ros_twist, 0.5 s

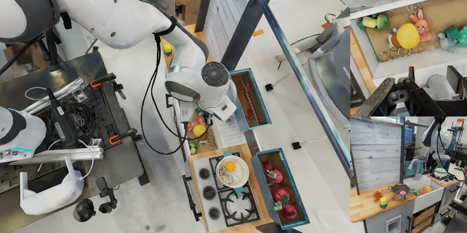R 664 -141 123, 9 -2 -100, 36 93 1, 49. Camera 450 -341 883, 11 30 -95, 93 -35 0

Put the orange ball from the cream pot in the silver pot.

twist: {linear: {x: 0.000, y: -0.118, z: 0.007}, angular: {x: 0.07, y: -0.08, z: 0.28}}
gripper: {position: 0.049}
